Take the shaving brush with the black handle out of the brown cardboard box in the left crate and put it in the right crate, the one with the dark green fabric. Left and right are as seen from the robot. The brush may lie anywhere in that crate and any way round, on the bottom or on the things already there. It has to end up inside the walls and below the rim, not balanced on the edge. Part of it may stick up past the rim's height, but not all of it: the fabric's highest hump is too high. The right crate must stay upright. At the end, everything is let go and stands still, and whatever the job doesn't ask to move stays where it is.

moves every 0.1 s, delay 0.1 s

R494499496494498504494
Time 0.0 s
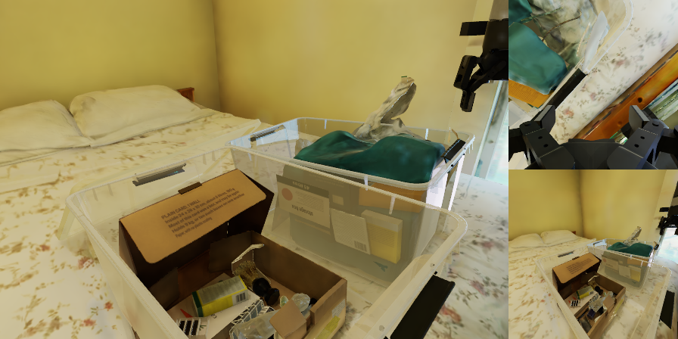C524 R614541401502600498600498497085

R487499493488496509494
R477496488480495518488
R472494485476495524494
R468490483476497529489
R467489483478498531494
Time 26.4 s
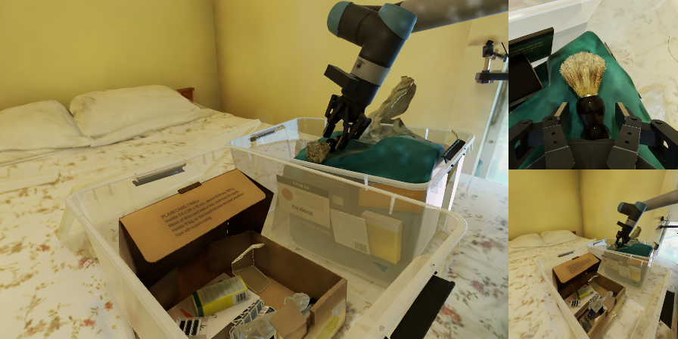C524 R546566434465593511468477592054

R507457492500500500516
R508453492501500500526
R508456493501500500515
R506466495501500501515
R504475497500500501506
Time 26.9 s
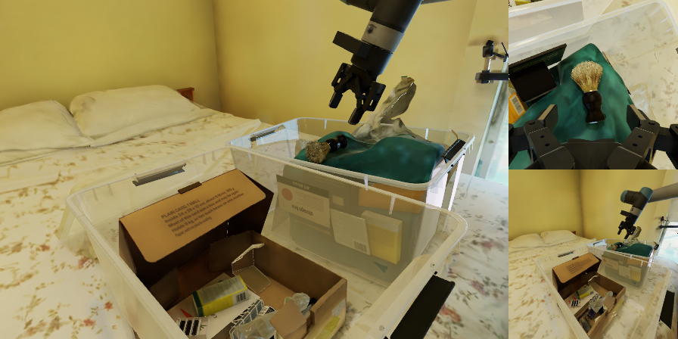C524 R549549430466593511468477592079

R503488499
R501494501
hold
hold
hold
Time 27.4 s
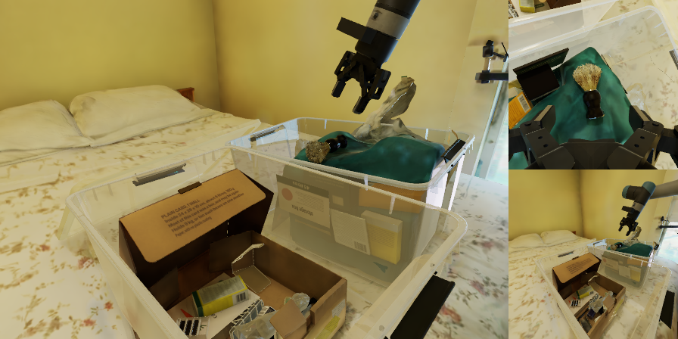C524 R550543429465593511468477592085

hold
hold
hold
hold
hold
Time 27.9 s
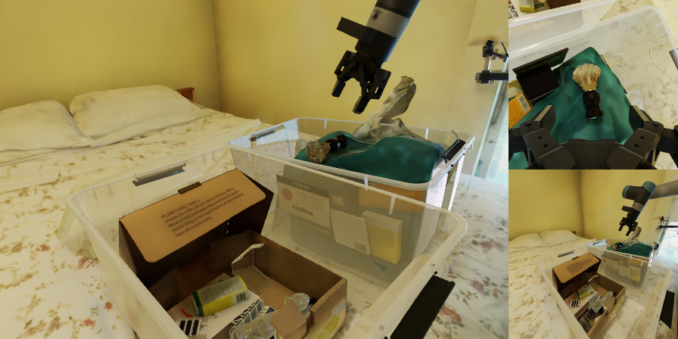C524 R550543430465593511468477592085

hold
hold
hold
hold
hold
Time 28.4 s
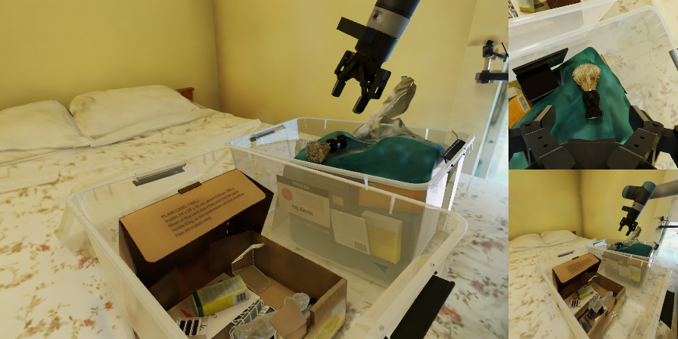C524 R550543430465593512468477592085

hold
hold
hold
hold
hold
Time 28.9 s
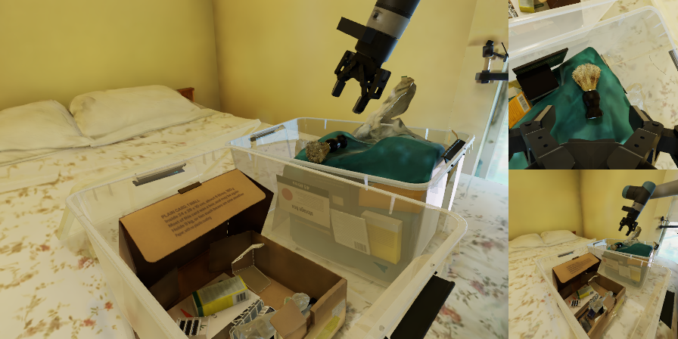C524 R550543430465593512468477592085

done
